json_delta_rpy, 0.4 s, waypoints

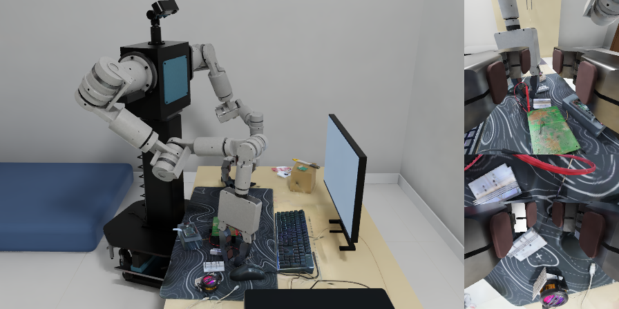R 454 -323 11, -11 1 -99, 95 -29 -11, 34. L 375 -120 258, 8 -99 -8, -100 -7 -4, 46. Camera 940 -1678 962, -32 88 -34, 94 34 0

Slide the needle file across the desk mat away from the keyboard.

{"right": {"position": {"x": 0.2, "y": -0.8, "z": 0.1}, "rotation": {"roll": -0.1, "pitch": 0.1, "yaw": -5.5}, "grip": 0.33}, "left": {"position": {"x": -2.2, "y": -0.5, "z": -2.4}, "rotation": {"roll": 0.0, "pitch": -0.2, "yaw": 0.0}}}
